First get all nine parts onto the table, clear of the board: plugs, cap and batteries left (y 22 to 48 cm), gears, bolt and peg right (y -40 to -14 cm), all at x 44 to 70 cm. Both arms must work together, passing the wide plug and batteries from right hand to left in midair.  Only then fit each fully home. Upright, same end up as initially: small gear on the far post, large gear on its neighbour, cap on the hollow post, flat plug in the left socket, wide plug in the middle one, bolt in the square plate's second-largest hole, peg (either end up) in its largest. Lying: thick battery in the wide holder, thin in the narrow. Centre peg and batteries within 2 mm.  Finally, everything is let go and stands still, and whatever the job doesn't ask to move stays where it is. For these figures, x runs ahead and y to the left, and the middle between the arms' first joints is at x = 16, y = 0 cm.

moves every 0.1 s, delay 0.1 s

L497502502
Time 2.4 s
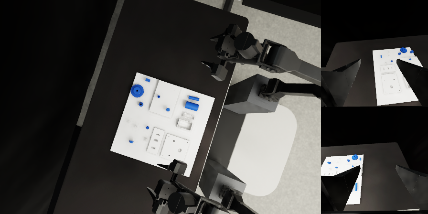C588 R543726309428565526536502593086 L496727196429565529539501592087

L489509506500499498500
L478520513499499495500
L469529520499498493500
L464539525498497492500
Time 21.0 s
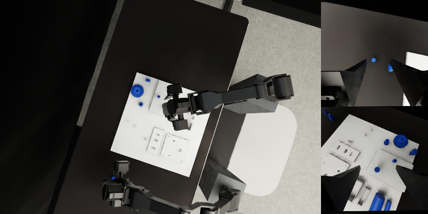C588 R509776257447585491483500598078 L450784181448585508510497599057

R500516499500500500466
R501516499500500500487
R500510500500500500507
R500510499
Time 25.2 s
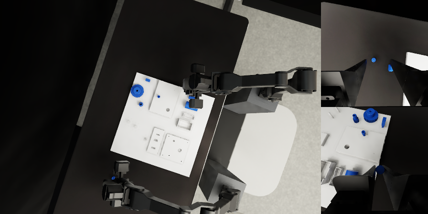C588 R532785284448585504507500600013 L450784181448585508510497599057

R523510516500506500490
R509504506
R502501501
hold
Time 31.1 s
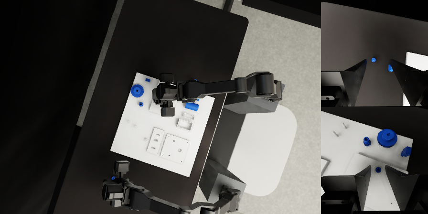C588 R498790272447585498495500600033 L450784181448585508510497599057

R500500500500500500473
R500501500500500499487
hold
hold
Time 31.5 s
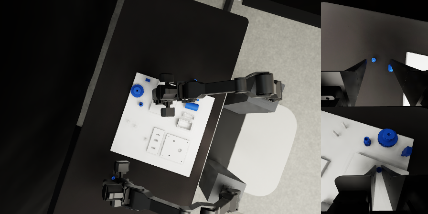C588 R498790272447585498495500600009 L450784181448585508510497599057

hold
R501499500
R500497500
R501491500
R500484500
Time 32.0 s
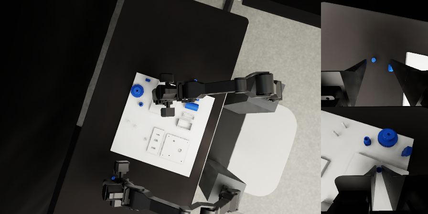C588 R498789272448585497495500600009 L450784181448585508510497599057

R506478506500501500492
R511475512500503501492
R514474515500504501492
R514475515500504500492
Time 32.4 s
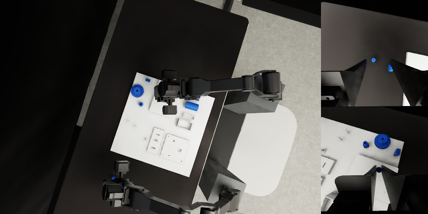C588 R501781275447585499497500600009 L450784181448585508510497599057

R508485508
R503495503
hold
hold
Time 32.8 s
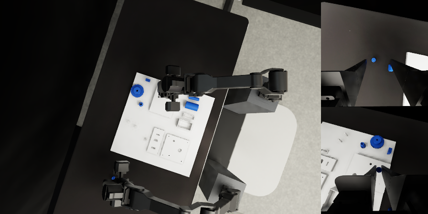C588 R504776278447585500500500600009 L450784181448585508510497599057

hold
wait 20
R503503505500501500492
R510509517500504500492
R522520531500508499492
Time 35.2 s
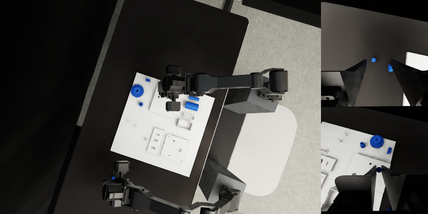C588 R505776279447585501501500600009 L450784181448585508510497599057

R532526538500510499492
R537528537500510500492
R534524531500509500492
R523516519500506500492
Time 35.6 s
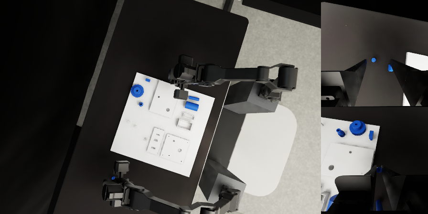C588 R517785294448585508515500599009 L450784181448585508510497599057

R510506507
R503501501
hold
hold
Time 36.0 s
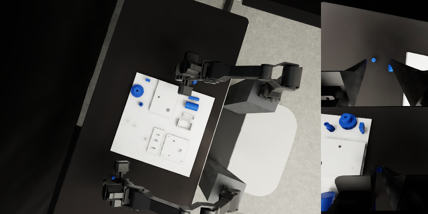C588 R521788297448585510518500598009 L450784181448585508510497599057

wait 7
R500505500
R499509500
R500510500
R500507500
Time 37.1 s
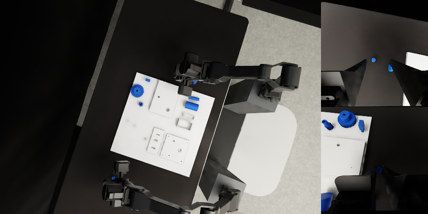C588 R521790297448585510518500598009 L450784181448585508510497599057

R500505500
R500503500
R500501500500500500514
R500500500500500500513
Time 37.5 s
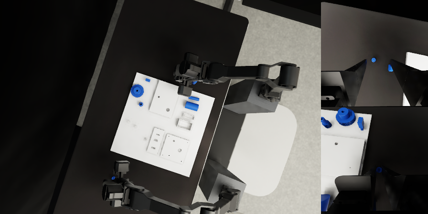C588 R521791297448585510518500598009 L450784181448585508510497599057

R500500500500500500512
hold
hold
hold
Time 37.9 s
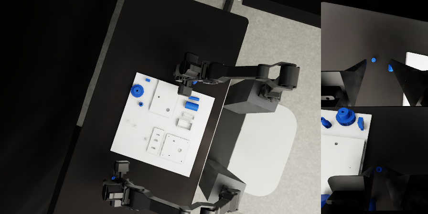C588 R521791297448585510518500598020 L450784181448585508510497599057

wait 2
R500492500
R500484500
R493477495500498500515
R487474490500497500515
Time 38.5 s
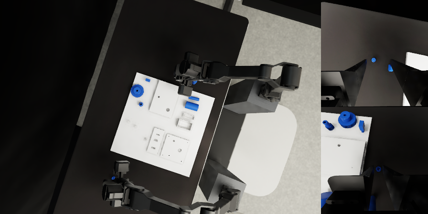C588 R520788297448585510518500598024 L450784181448585508510497599057

R490483492500498500506
R497494498
hold
hold
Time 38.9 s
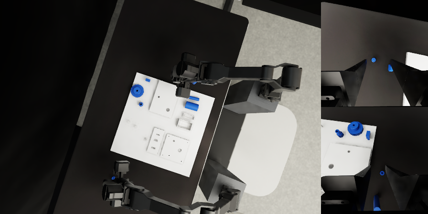C588 R517782294448585508515500599034 L450784181448585508510497599057

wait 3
R497500498
R488498495500498500500
R474496489500496500500
R463495483500494500500
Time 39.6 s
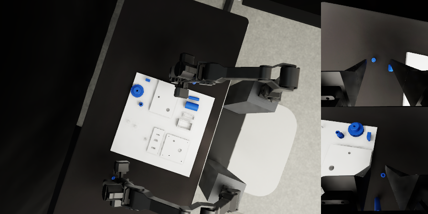C588 R514782293448585508514500599034 L450784181448585508510497599057

R456496477500493501500
R453498472500493501500
R452500467500492500500
R454503464500491500500
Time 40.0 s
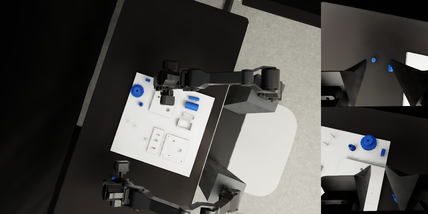C588 R497782283447585503505500600034 L450784181448585508510497599057

R459505463500492500500
R465506465500493500500
R472506468500494500500
R480506475500495501500
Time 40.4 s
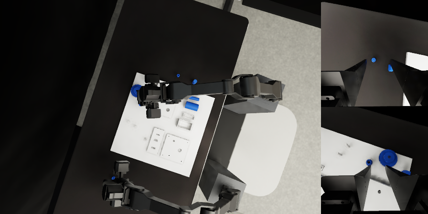C588 R482784269448585497494500600034 L450784181448585508510497599057

R488504485500497501500
R495501494
R498499499
hold
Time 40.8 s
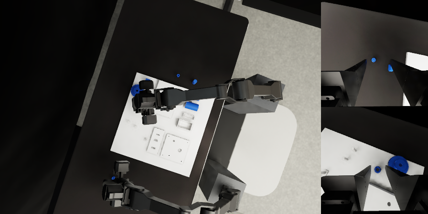C588 R478786263447585495490500600034 L450784181448585508510497599057

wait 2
R500506500
R500512500
R501512500
R501508500
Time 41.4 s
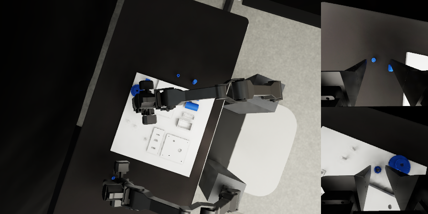C588 R478788263447585495490500600034 L450784181448585508510497599057

R501505499
R500504499
R500502500
R500501500500500500474
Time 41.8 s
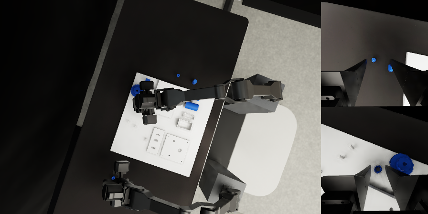C588 R478790263447585495490500600034 L450784181448585508510497599057

R500501500500500500474
R500500500500500500486
hold
hold
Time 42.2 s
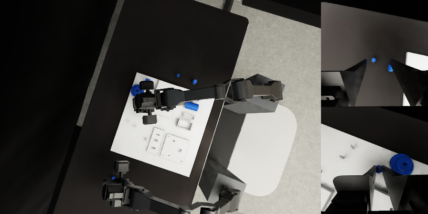C588 R478790263447585495490500600012 L450784181448585508510497599057

hold
R500499500
R500497500
R500495500
R500493500
R505480511500502500490
R511468522500505500490
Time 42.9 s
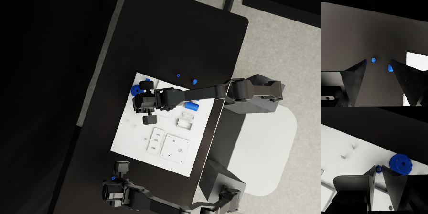C588 R478788264448585495491500600012 L450784181448585508510497599057

R514461528500506500490
R514463527500506500490
R508478516500503500490
R502492505
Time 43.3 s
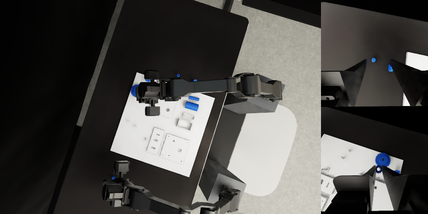C588 R483775274448585499498499600012 L450784181448585508510497599057

hold
hold
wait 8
R502502509500502500490
R507508533500507500490
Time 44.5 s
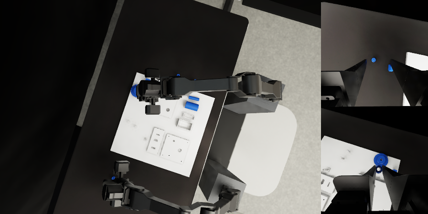C588 R483774275447585500498499600012 L450784181448585508510497599057

R515516563500513500490
R526522586500518500490
R538526594500520500490
R547525590500520500490
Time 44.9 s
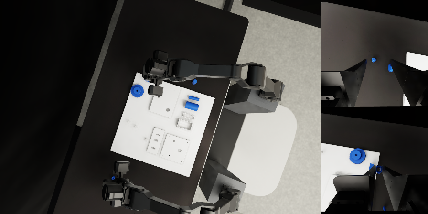C588 R491780301448585509517499599012 L450784181448585508510497599057

R550523578500519500490
R546519559500515500490
R531512535500509500490
R513504513500504500490
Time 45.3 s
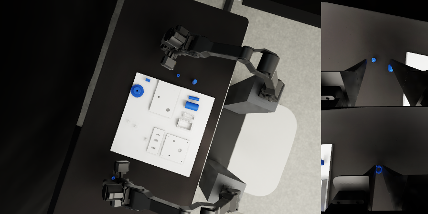C588 R509788330452585522541499591012 L450784181448585508510497599057

hold
hold
hold
hold
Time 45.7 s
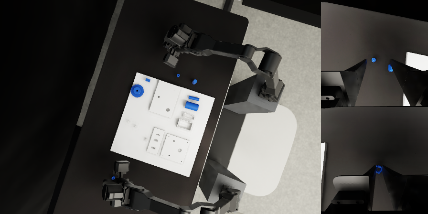C588 R510789331452585523542499591012 L450784181448585508510497599057

hold
R500505500
R499509500
R500509500
R500507500
R500504500
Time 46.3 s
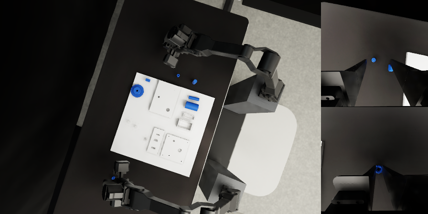C588 R510791331452585523542499591012 L450784181448585508510497599057

R500502500
R500500500500500500514
R500500500500500500513
R500500500500500500512
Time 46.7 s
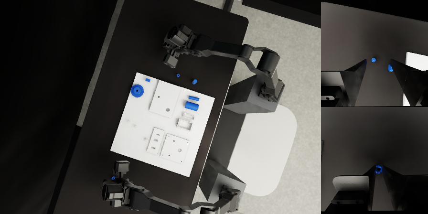C588 R510792331452585523542499591020 L450784181448585508510497599057

hold
hold
hold
hold
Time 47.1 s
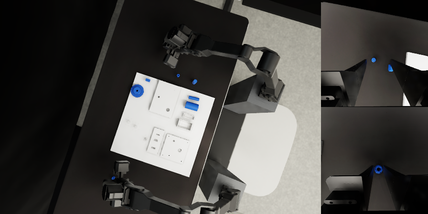C588 R510792331452585523542499591023 L450784181448585508510497599057

hold
R500494500
R500487500
R495479493500498501530
R490475487500497501530
R488474484500496501517
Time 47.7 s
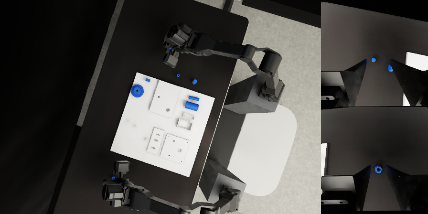C588 R509787330452585522541499591046 L450784181448585508510497599057

R488474483500496501500
R492484490
R497495496
hold
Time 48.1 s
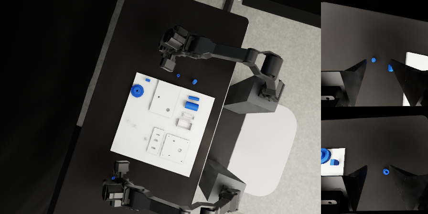C588 R505779324450584520537500593052 L450784181448585508510497599057

hold
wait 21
R491500493500498500500
R467502472500492501500
R442506442501484502500
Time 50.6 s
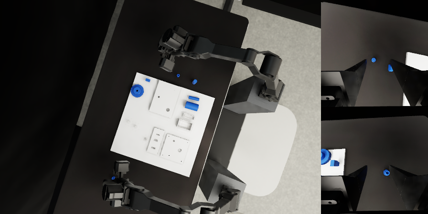C588 R502779322450584519535500594052 L450784181448585508510497599057

R430509417501479503500
R434512405501478503500
R450513412500481502500
R471510439500487501500
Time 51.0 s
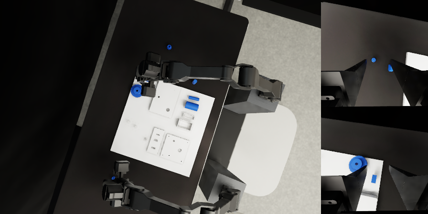C588 R478784290443582505509500600052 L450784181448585508510497599057

R489505475500495500500
R498501497
R500500502
hold
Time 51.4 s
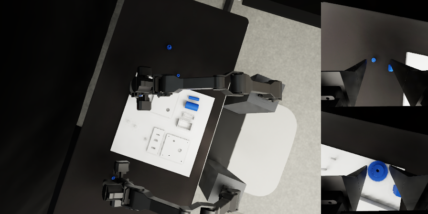C588 R473786279443582500501500600052 L450784181448585508510497599057

hold
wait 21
R500506500
R502513500
R502513500
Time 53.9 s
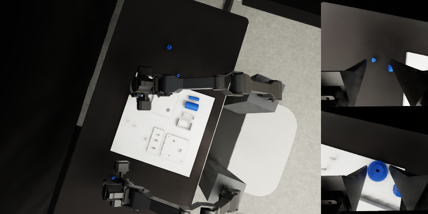C588 R473787279443582500501500600052 L450784181448585508510497599057

R501508499
R500505500
R500504499
R500503500
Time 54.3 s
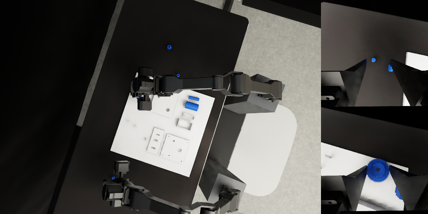C588 R473790279443582500501500600052 L450784181448585508510497599057

R500501500500500500470
R500501500500500500470
R500501500500500500483
R500501500500500500493
